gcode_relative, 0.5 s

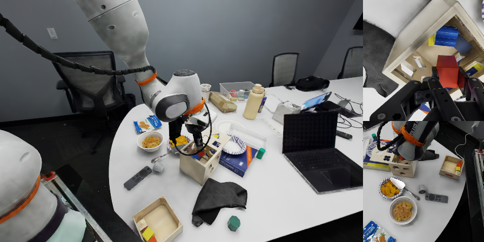R 508 -155 163, 15 -16 -97, 77 64 1, 30. Camera 78 -348 644, 67 45 -59, 58 -82 2

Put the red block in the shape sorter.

G91 G1 X8.7 Y-8.9 Z-44.9 A-0.3 B-0.1 C-0.1 S0.0
